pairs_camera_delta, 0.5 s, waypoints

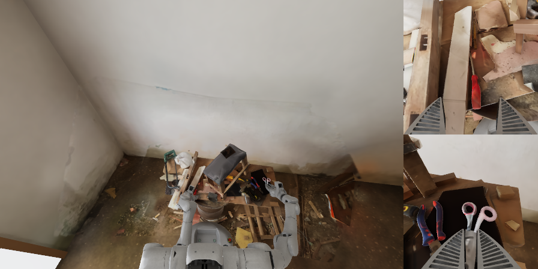R 595 459 1449, -11 -7 99, 99 -9 11, 19. L -83 525 1407, 12 22 97, 92 33 -19, 91. Camera 1460, -4 -68 -73

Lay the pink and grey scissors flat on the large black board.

R: position x=+3 y=-3 z=+10 rotation rx=+0.2 ry=-0.2 rz=-0.2 grip=-19 | L: position x=+3 y=+4 z=+10 rotation rx=+0.1 ry=+0.2 rz=+0.1 grip=+2
